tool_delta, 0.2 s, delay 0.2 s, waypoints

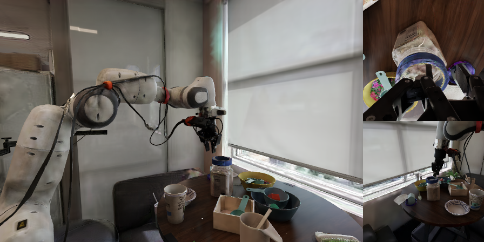R 139 202 864, 13 98 15, -60 -4 80, 38. Camera 423, 0 7 100, 100 1 0

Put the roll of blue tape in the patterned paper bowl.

R467512504503501500500
